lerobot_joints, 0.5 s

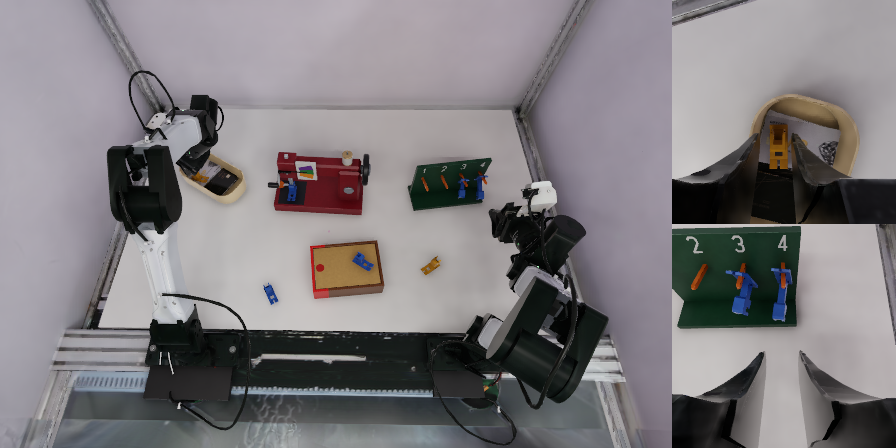R joints -34 68 15 33 -41 -12, 305 -391 116, 96 13 -25, 14 -99 0, 24. L joints 1 127 98 -45 -42 -66, 468 402 66, 20 68 -71, 96 -29 -1, 25. Camera -147 -22 874, 48 2 -88, 2 -100 -1
{"right_j1.pos": -34.2, "right_j2.pos": 68.1, "right_j3.pos": 15.3, "right_j4.pos": 32.6, "right_j5.pos": -40.6, "right_j6.pos": -12.4, "right_grip.pos": 29, "left_j1.pos": 0.6, "left_j2.pos": 126.8, "left_j3.pos": 98.0, "left_j4.pos": -45.1, "left_j5.pos": -42.2, "left_j6.pos": -65.7, "left_grip.pos": 30}

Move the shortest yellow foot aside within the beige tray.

{"right_j1.pos": -34.2, "right_j2.pos": 68.1, "right_j3.pos": 15.3, "right_j4.pos": 32.6, "right_j5.pos": -40.6, "right_j6.pos": -12.4, "right_grip.pos": 29, "left_j1.pos": 0.0, "left_j2.pos": 127.9, "left_j3.pos": 94.6, "left_j4.pos": -41.0, "left_j5.pos": -41.0, "left_j6.pos": -65.5, "left_grip.pos": 31}
